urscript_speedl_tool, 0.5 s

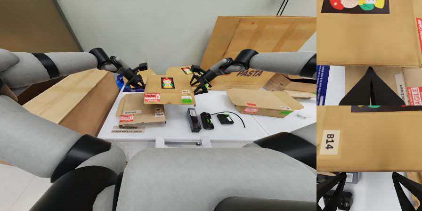R 205 319 446, -61 79 0, 2 1 100, 89. L -89 309 451, 62 79 1, 1 1 -100, 0. Base. Camera 488, 0 72 70, 100 0 0

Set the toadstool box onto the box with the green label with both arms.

speedl(in_tool([0.019, -0.010, -0.012, 0.01, 0.05, -0.04]), a=5) # right
rq_move(0) # right
speedl(in_tool([0.045, 0.011, 0.018, -0.06, 0.04, 0.07]), a=5) # left
rq_move(255) # left
set_base([0.000, 0.000, 0.000])
